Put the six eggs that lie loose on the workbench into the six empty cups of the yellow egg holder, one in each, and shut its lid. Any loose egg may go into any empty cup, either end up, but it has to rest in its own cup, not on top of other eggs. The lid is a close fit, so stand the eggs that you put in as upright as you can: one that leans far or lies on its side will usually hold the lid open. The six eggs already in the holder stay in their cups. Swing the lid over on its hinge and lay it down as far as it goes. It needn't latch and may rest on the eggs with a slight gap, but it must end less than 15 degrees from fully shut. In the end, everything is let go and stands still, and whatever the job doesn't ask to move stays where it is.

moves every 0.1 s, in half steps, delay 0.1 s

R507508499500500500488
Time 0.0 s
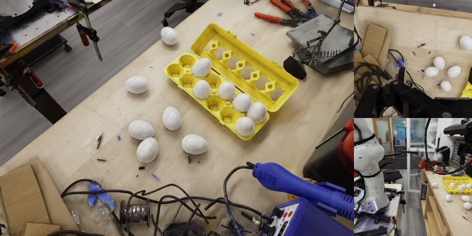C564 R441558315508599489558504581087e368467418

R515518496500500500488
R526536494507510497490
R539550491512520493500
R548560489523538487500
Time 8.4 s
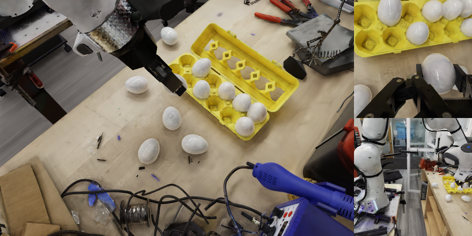C564 R506611324550586497552467422046e416484393

R534492529473462543490
R538500531470460545490
R541506531471458549490
R544512532467456552490
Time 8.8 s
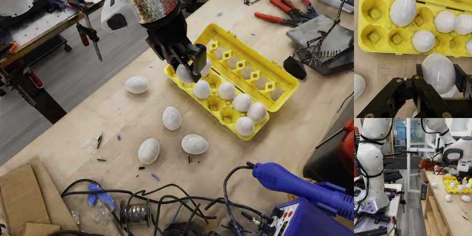C564 R513609330530595490578469445046e421485401

R545516528466454556490
R546520522464454557490
R546524519461454557490
R542528510461458554490
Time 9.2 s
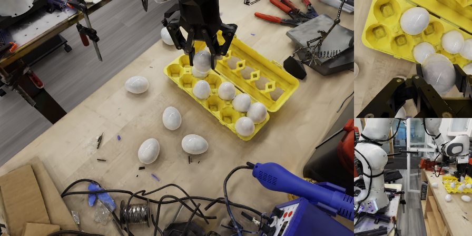C564 R521609337512597480593482469046e428489408

R537530504463462550490
R527534496468468544490
R521534491473474537490
R509534482480484529490
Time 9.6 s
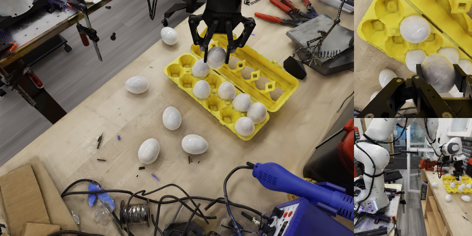C564 R529614342497593464600501494046e437498415

R501530479486490521490
R491520476490496516490
R487508477493498511490
R484500480495500509490
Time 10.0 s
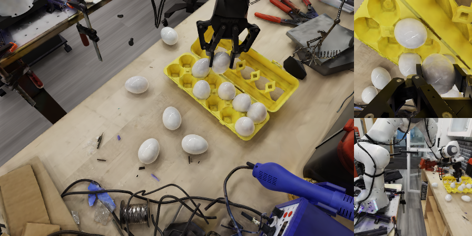C564 R531618342494591459600506498046e441503417

R482498484496500508490
R480498485498502510490
R480498485498502510490
R484500487498502507490
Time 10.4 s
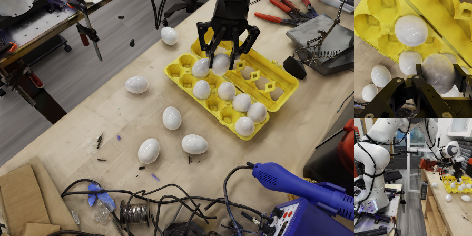C564 R531618341492591458600508498046e442504417

R491500492
R496502495
R497502497
hold
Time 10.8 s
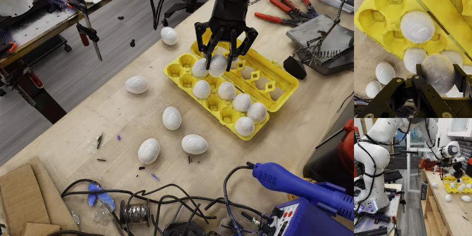C564 R529618340490590457599510498046e442504417

hold
hold
hold
R503502503
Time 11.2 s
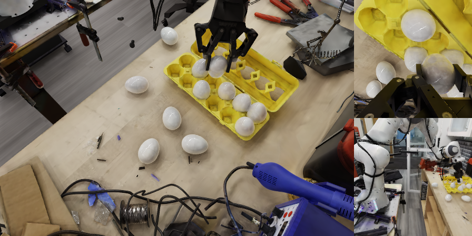C564 R529618339490590457599510498046e442504416

R501502504
R499510506500500497490
R499516506499500496490
R497530505499498493490
R498540504500498490490
R495542504500498490490
R495540504499500493490
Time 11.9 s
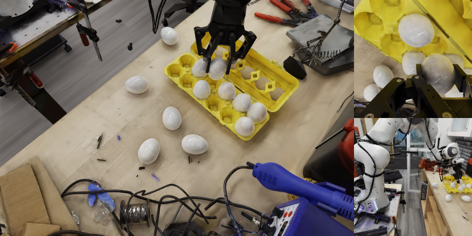C564 R529621340491590457600509498046e442505417

R495534504
R498528504
R498522504
R500518503
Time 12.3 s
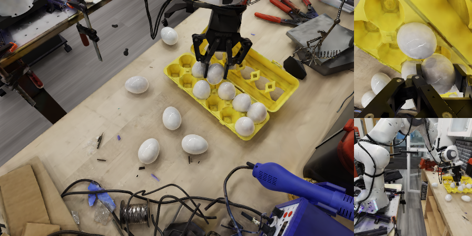C564 R529626340492590456600508498046e444507417

R500512503
R500508503
R500504503
hold
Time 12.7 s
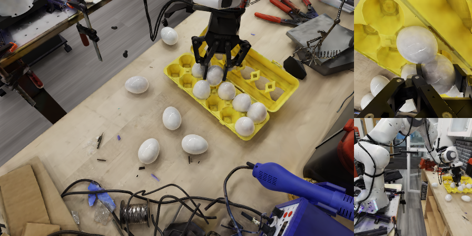C564 R529628340492590456600508498046e444508417

R500502503502500496514
R497502503502500496507
R497502503503500497507
R495500504
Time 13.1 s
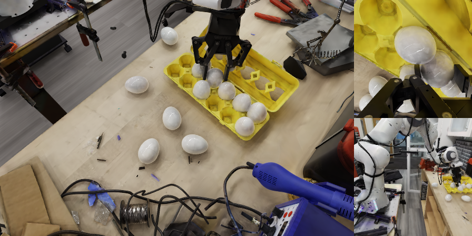C564 R529628339493590456600506498051e444508417

R497486505
R498472507
R495450509
R491432508
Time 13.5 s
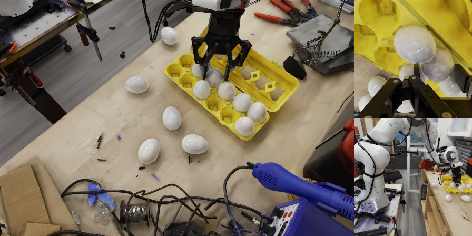C564 R529627339494590456600505498052e444507416

R471406493501500502523
R450388476499500506523
R414388441495508507521
R387398414492514506511
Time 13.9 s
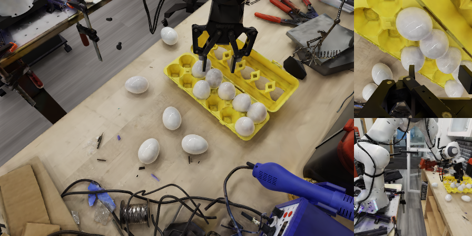C564 R527614335496590456600503496073e439500415

R368434391491522505500
R361464381488530504500
R368498381486532501500
R379522379484532500500
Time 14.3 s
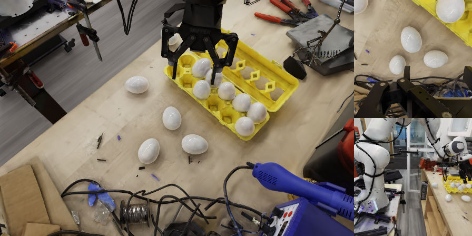C564 R510606319489588453599504484075e434494413

R400540388484528500500
R417550394484526500500
R442554413486518501500
R461556429486514501500
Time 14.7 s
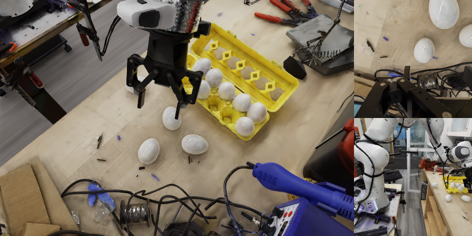C564 R494613304483586452595502469075e435496408

R481546451488508502500
R495536465493504501500
R507518477
R513504482
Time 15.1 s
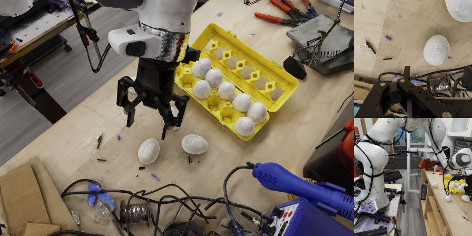C564 R488621298480584449593501464075e439501406

R516496485
R516492485
R514494486
R514494486
